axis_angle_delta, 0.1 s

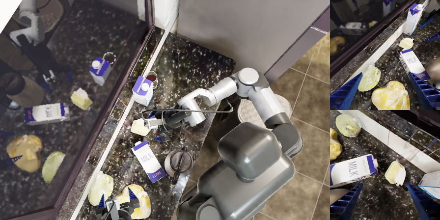R 384 134 167, 25 59 -77, 92 -38 1, 99. L 240 419 285, 75 -29 -59, -39 -92 -4, 103. Camera 159 244 1541, 18 -15 -97, -61 -79 1

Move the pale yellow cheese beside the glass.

right position: 0.5 0.0 -2.5; rotation: 0.20 0.00 -0.98 4.9; gripper: 9.8
